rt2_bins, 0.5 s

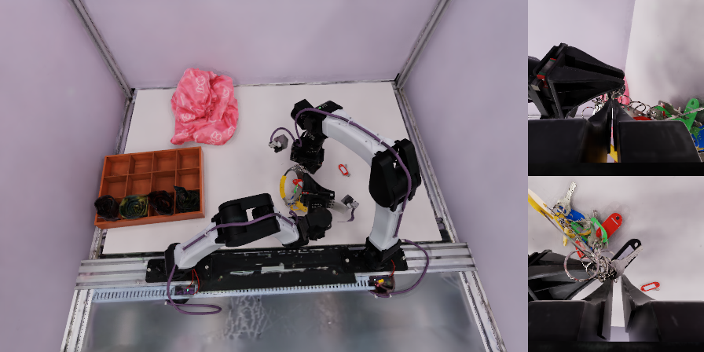R 288 -128 98, -10 19 -98, 97 -21 -13, 13. L 258 -114 98, 98 -19 -1, -3 -9 -100, 2. Camera -177 47 947, 47 -2 -89, -5 -100 0

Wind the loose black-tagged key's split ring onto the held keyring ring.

0 128 125 128 126 129 126 227 128 128 129 128 128 129 255
